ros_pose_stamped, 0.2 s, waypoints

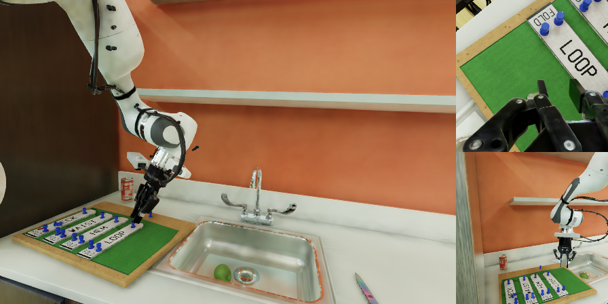R 457 73 216, -35 32 -88, 63 77 2, 28. Camera -78 -368 532, 95 28 -16, 29 -96 5
pose: {position: {x: 0.4574, y: 0.0733, z: 0.2156}, orientation: {x: -0.324, y: -0.914, z: -0.092, w: 0.226}}
gripper: {position: 0.0275}

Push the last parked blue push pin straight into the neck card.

pose: {position: {x: 0.4450, y: 0.1115, z: 0.2174}, orientation: {x: -0.352, y: -0.901, z: -0.095, w: 0.237}}
gripper: {position: 0.0281}
